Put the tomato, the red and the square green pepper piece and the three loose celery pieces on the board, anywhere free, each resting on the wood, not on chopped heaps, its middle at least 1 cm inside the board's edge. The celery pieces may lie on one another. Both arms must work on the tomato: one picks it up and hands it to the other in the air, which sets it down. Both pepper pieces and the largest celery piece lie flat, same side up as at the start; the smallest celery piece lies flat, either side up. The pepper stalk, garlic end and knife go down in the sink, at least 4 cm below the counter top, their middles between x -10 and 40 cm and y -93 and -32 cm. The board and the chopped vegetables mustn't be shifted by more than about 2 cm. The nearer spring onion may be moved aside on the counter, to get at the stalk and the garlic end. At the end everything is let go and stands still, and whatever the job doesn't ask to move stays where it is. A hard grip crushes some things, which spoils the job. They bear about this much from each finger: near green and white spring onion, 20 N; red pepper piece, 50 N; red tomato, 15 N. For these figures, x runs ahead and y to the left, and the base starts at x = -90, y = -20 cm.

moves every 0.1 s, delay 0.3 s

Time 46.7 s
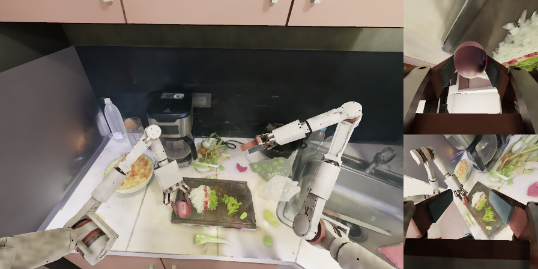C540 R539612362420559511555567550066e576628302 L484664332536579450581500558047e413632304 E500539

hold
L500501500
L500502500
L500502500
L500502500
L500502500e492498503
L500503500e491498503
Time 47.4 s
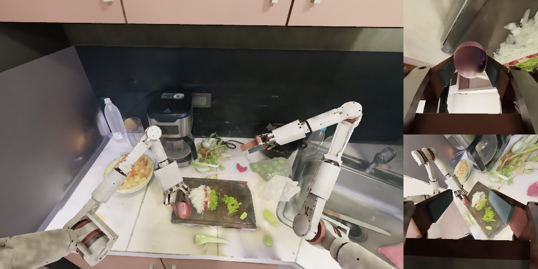C540 R539612362420559511555567550066e576628302 L484665332536579450581500558047e413632304 E500539

L500500500
L500500500
hold
hold
L500501500500500500517
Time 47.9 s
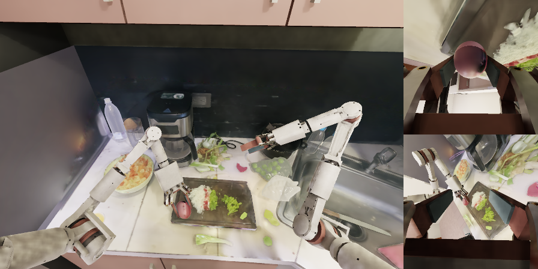C540 R539612362420559511555567550066e576628302 L485665332536579450581500558047e411632304 E500539

L500500500500500500517
L500500500500500500512
hold
hold
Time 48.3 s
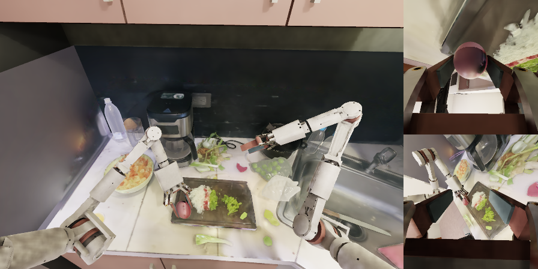C540 R539612362420559511555567550066e576628302 L485666332536579450581500558056e411632304 E500539

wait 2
L500480500
L500460500
L491459500506505502500
L481463498511510505500
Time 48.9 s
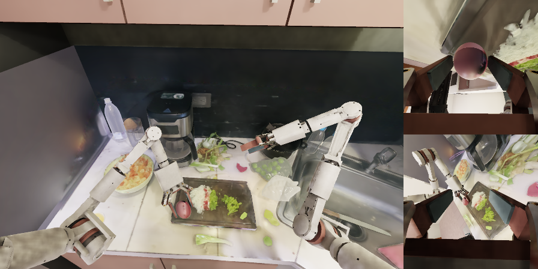C540 R539612362420559511555567550066e576628302 L484664332536579450581501558063e411631305 E500539

L473469496512511505500e486485515
L469473495512511505500e482487513
L465476495513511506500
L465477495513511506500
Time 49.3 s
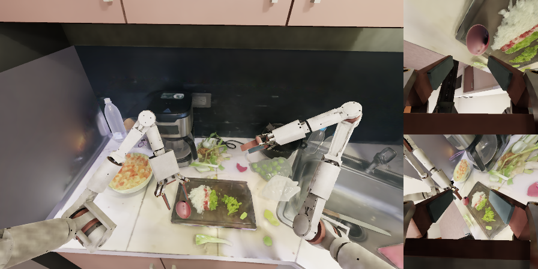C540 R539612362420559511555567550066e576628302 L479648331528585455587498550063e411626310 E500539

L465478494512511506500
L466477494511511505500
L481487497506506503500
L496497501
